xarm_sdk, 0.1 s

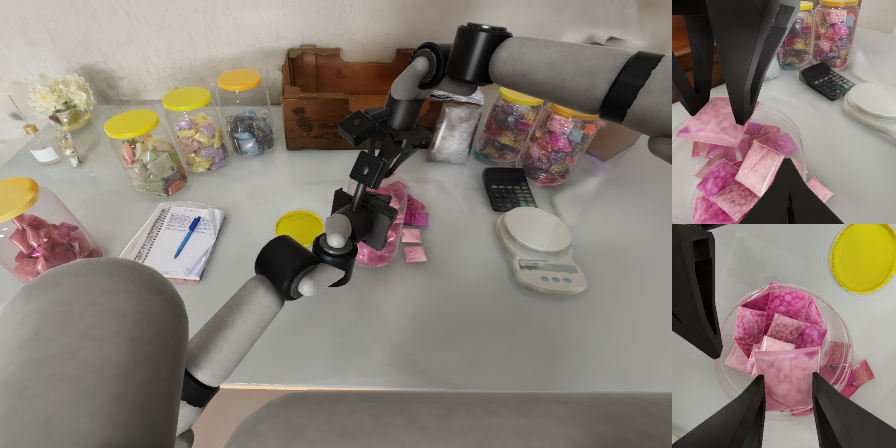R 548 -18 227, -7 21 -98, 80 59 7, 29. L 492 -26 200, 76 -61 -23, -63 -78 -1, 0. Base. Camera 65 60 586, 69 0 -72, 1 -100 0
right.set_servo_cartesian([548.3, -17.6, 227.5, 175.9, -12.0, 127.1])
right.set_gripper_position(275)
left.set_servo_cartesian([492.3, -25.8, 199.9, -178.7, -76.8, -40.1])
left.set_gripper_position(0)
base.move(0.0, 0.0, 0.0)

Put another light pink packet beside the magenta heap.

right.set_servo_cartesian([548.5, -17.5, 227.9, 176.0, -12.1, 127.1])
right.set_gripper_position(248)
left.set_servo_cartesian([489.4, -25.0, 189.0, -180.9, -75.4, -38.0])
